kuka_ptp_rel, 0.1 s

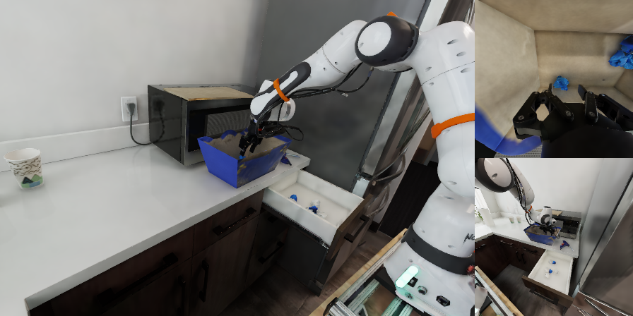R joints -4 38 4 -101 3 151 -16, 715 0 65, 20 5 -98, -20 98 1, 67. Camera -27 661 496, 70 -57 -43, -58 -80 13

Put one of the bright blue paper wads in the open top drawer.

PTP_REL {A1 -0.05, A2 1.01, A3 0.04, A4 0.79, A5 -0.03, A6 0.10, A7 -0.12}
GRIP(67.4)
